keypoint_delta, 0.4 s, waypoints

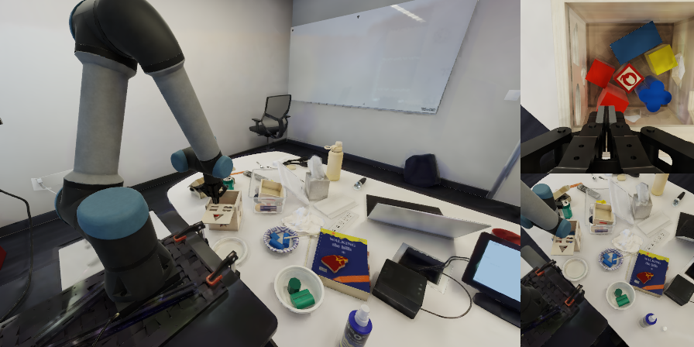R -213 519 765, 0 100 1, 100 0 -8, 1. Camera 663, -1 45 89, 100 2 0

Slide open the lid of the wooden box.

R501483500505499499496499499
